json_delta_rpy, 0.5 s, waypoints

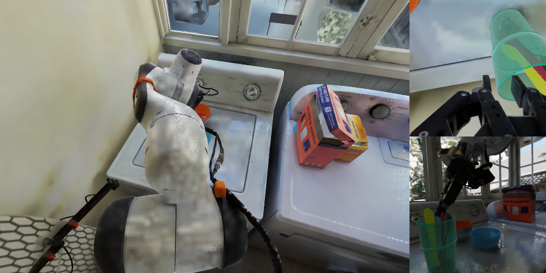R 643 320 155, 2 47 -88, -98 18 7, 31. Camera 161 -36 769, 55 19 -81, 29 -96 -3

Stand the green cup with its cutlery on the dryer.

{"arm": {"position": {"x": 0.7, "y": 8.4, "z": -17.5}, "rotation": {"roll": -0.4, "pitch": -1.1, "yaw": -0.8}, "grip": 0.00}}
